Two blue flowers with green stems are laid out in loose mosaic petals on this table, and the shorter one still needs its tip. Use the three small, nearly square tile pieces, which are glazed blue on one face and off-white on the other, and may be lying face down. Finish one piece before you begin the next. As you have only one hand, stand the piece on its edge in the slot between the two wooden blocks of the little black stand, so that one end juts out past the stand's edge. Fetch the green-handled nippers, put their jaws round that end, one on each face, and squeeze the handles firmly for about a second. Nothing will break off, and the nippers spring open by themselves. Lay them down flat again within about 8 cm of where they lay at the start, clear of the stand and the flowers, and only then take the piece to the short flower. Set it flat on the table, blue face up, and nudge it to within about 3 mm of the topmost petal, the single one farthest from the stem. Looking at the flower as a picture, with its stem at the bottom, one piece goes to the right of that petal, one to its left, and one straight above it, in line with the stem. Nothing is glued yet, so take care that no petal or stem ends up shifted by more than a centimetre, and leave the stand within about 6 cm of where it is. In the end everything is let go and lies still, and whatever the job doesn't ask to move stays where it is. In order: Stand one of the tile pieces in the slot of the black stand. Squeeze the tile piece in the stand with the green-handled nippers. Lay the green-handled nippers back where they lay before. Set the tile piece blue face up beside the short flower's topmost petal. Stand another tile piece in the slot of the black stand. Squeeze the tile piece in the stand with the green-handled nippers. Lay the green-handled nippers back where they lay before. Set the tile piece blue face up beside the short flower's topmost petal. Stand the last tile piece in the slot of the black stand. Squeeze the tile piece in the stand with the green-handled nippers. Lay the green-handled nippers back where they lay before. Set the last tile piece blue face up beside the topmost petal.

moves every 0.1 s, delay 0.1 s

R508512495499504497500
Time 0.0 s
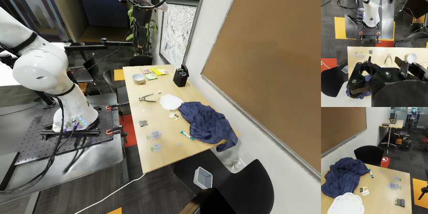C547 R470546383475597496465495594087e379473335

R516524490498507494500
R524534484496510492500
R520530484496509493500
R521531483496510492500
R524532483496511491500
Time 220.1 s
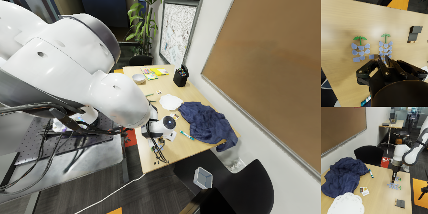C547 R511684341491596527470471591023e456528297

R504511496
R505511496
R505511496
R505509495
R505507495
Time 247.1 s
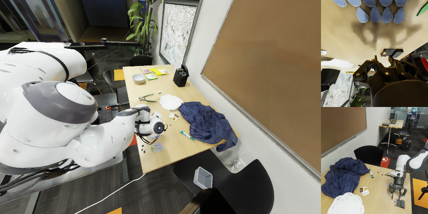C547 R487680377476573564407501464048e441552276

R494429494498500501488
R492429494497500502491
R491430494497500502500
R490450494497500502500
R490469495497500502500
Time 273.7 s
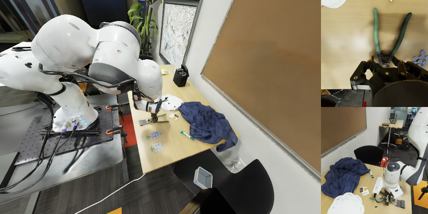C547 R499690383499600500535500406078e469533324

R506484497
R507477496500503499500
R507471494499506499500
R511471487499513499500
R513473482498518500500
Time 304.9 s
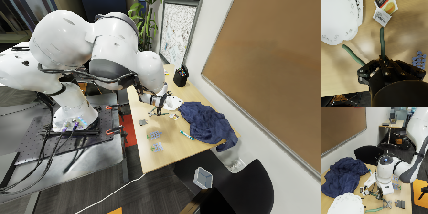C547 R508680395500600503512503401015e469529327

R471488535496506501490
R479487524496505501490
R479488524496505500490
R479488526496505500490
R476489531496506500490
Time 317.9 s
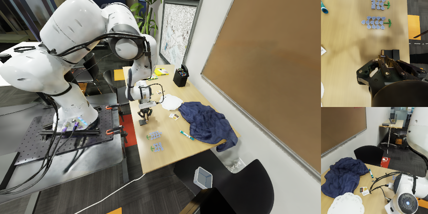C547 R484687379517589458408499461021e466522357

R498483499
R499477497
R501471496
R501473495
R501477495
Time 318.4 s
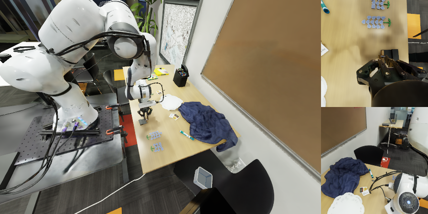C547 R484684380518590460408501461021e465520356

R499482494
R498486494
R497488494
R498488494
R499489495
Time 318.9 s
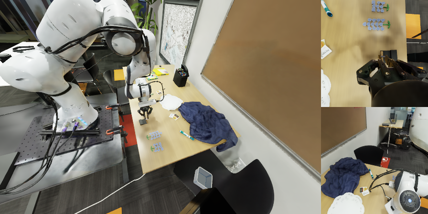C547 R483682379517590459408500461021e464518355

R500491496
R500494497
R500498498
hold
R500502501
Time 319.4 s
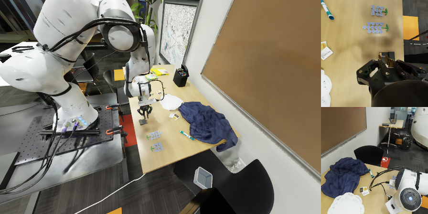C547 R483679378517589458408499461021e463515355

R501502501
R501502502
R501502502
R501502501
R501502501
R501502501
R501502500
R501502500
R501502500
R501502500
R501502500
R501502500
R501503501
R500503501
R500502501
hold
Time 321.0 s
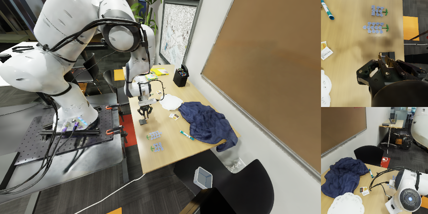C547 R484679378517589458408499461021e463515355

hold
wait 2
R503494496504501505490
R506489492509501509490
R513489482514502514490
R520488473518502517490
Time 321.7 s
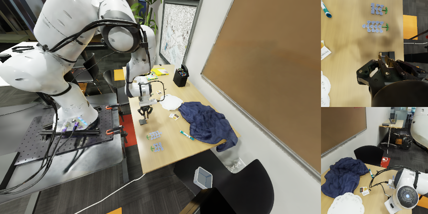C547 R484679378511592461408495462021e463515350

R524489466520503518490
R525491466522503518490
R525493469523503517490
R524495473524504516490
R526498476525504514490
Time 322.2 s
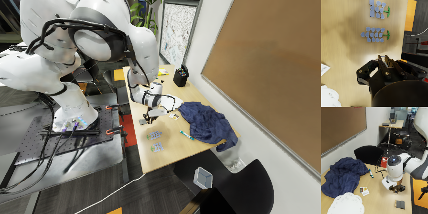C547 R494676362486597483408481465021e462516327

R527501476526505513490
R528502474526505512490
R530502473526506510490
R524502483520504507490
R526501483521504504490
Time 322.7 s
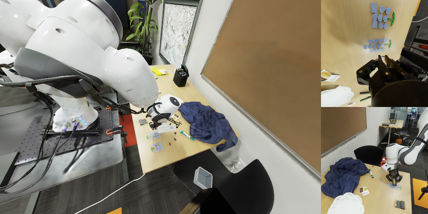C547 R503676349471595511409476467021e457524303

R527500482522504503490
R524498486519504502490
R528498479520504500490
R530498475522504499490
R526498480519503499490
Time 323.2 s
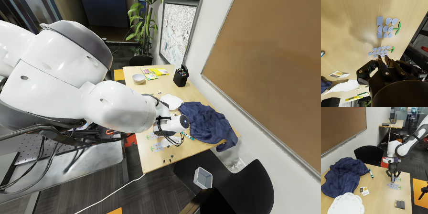C547 R511677341469589533408480467021e452535290

R529498476521504497490
R530498475523504496490
R527497480520503496490
R527500479519503495490
R525501481518502495490
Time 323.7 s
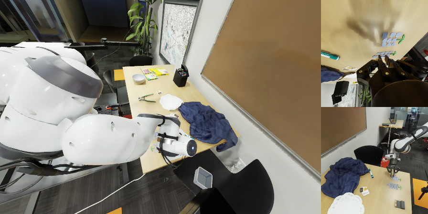C547 R519677332472580553406488468021e447547282

R524501483517502495490
R521500486514502495490
R517503490511501495490
R513504493508501496490
R511504495507500497490
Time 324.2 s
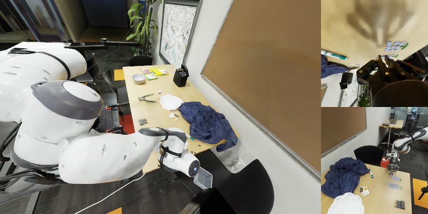C547 R523680327475573563405496468021e445557280

R509501496506500497490e503509504
R509501496505500497490e505504505
R507502495503500498490
R506504494
R505505494
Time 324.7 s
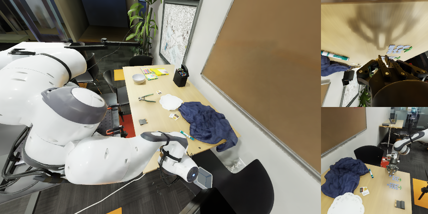C547 R525683328477570567405498469021e446561281

R505503494
R504500494
R504498494e503496502
R504496494
R503496493
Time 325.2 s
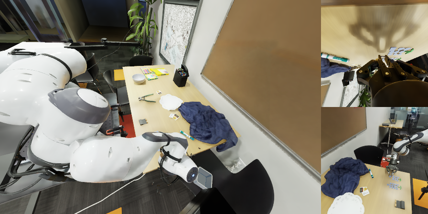C547 R525685328477570568405498469021e447562282

R503495493
R502495493
R500495495
R499496496
R498497498
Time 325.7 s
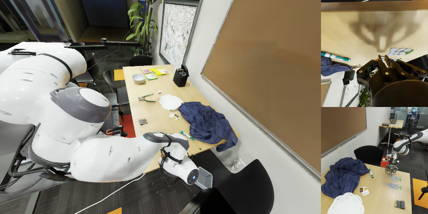C547 R526684326478570568405500469021e448562282

R498499500
R498500501
R498501501
R498500501
hold
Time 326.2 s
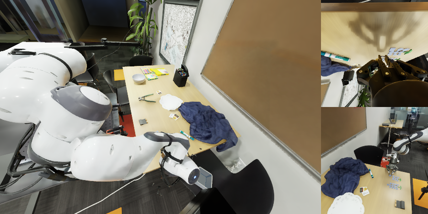C547 R526684326477570567405499468021e448561283

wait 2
R499502501
R499504501
R500506501
R500507501
R501509502e506502505
R502510502e507502507
R503509501
R506507499
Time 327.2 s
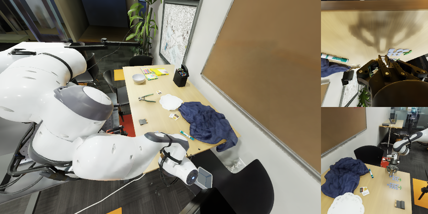C547 R524686327476569568405499468021e449561283

R507505498
R507504497
R507504497
R507504497
R506504498
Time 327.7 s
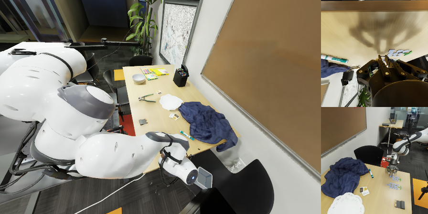C547 R525686326476570568405499468021e450561284

R505503500
R503503501
R501502501
hold
hold
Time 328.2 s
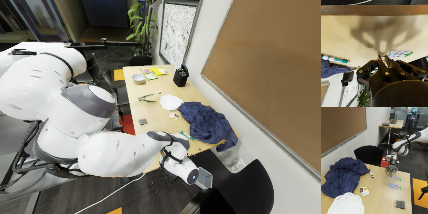C547 R526687326477571567405499468021e450561285

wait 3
R500500501500500500514
R500500501500500499508
R500500501500500499508
hold
hold
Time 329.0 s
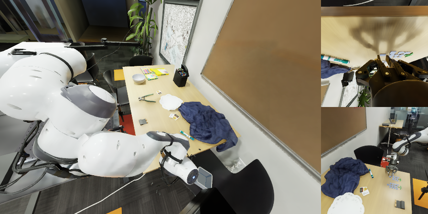C547 R526687326477571567405500468028e450561285

hold
hold
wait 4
R499494500
R500490499
R500486498496500498500
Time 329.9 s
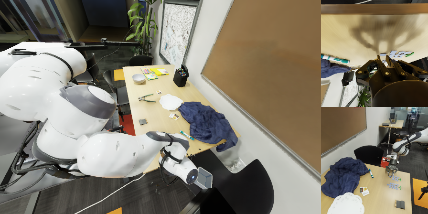C547 R526686327478570568405501469028e449560284

R499484497491501496500
R497483497484501493500
R495482497478501492500
R494482499475502492484
R493484499473502492484
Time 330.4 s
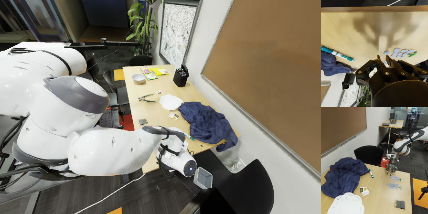C547 R530683327490581557405509471025e449551283

R494490498472502491487
R496494496471502491500
R499497496472503491500
R502496495474503492500
R503495494478503493500
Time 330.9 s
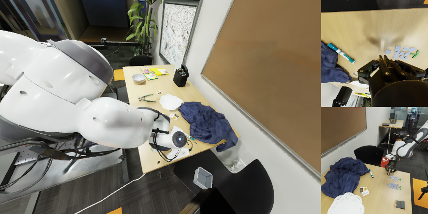C547 R531683329504595531406514470012e454536292

R506493493479503493500
R508493492478504492500
R508493493480504492500
R507491495486503494500
R507489496491502497500
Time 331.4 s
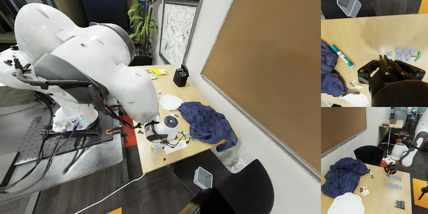C547 R532685330514598510407517468012e463529309

R506489493495502498500
R504490489497502499500
R503492490497502499500
R503492493498502499500
R503493497
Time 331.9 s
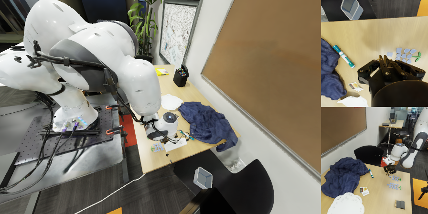C547 R533683328516599507407517468012e465527316

R502495500
R501497501
hold
hold
hold
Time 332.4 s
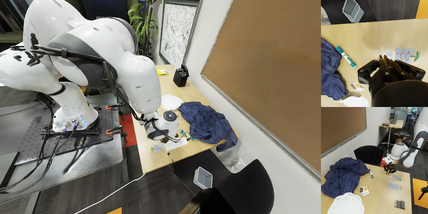C547 R533682328516599505406517469012e465526316

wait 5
R501505500
R501509499
R501512499
R501515498
R502514499
R504515499
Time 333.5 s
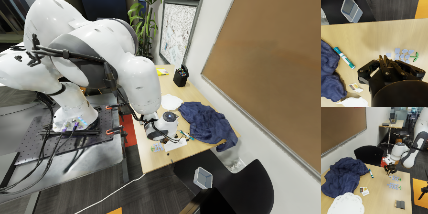C547 R531683327515599505406516469012e465526316

R506515500
R508516500
R509516500
R509514500
R509511500
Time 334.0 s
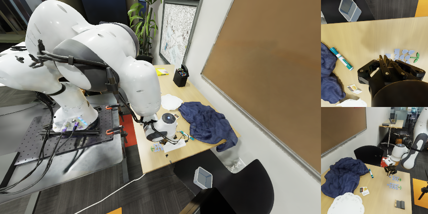C547 R531686327515599505406516470012e466528316

R509509500
R508508500
R507507500
R504506500
R503504500
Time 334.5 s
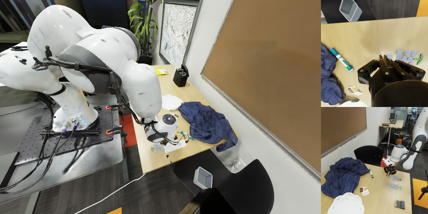C547 R533688327516599505406517469012e466530316

hold
hold
R499498499
R499498500
R498498500
R498498500
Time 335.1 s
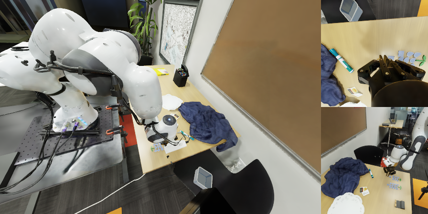C547 R533689327516599505406517469012e467532316

R498498500
R498498500
R498498500
R498498500
R498498500
R498498500
R498498500
R498498500
R498498500
R498498500
R499498500
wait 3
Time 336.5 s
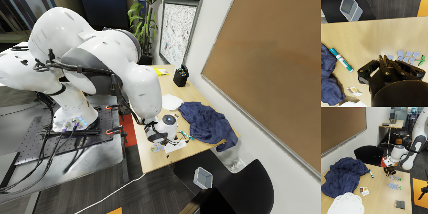C547 R533688327516599505407517469012e467531317

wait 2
R500501500500504501500
R500501499500508501500
R500501500500508501539
R500501501499506500539
R501500502499504500536
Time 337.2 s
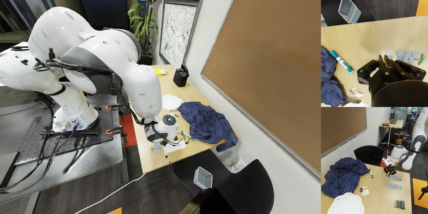C547 R533688327516599505405517474024e467531317

R500500502499503500527
R499501502500502501519
R498502501500502501511
R498502501
R499502501
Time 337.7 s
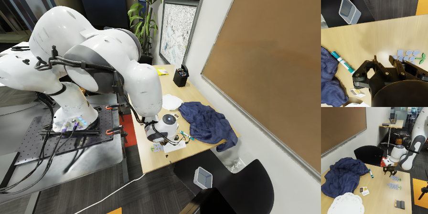C547 R533688327517599505405517475052e467531318

R499502501
R499502501
R499502501
R499501501
R499501501
R499501501
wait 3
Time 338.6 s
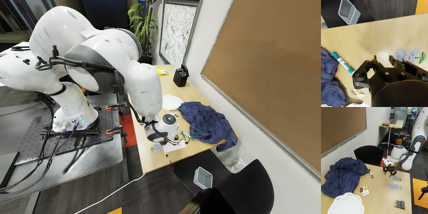C547 R533688327516599504404517476052e467531318

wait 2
R500499500
R500497500
R500496500
R500496500
R500496500500500500476
R501496500500500499476
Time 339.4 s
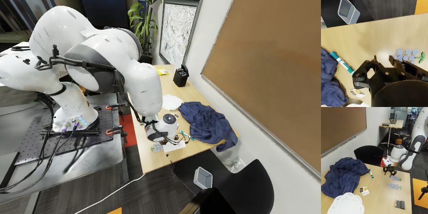C547 R532688327515599504404515476044e467530319

R502496500500500499479
R504496500500500498488
R504496500
R504496499
R504496498
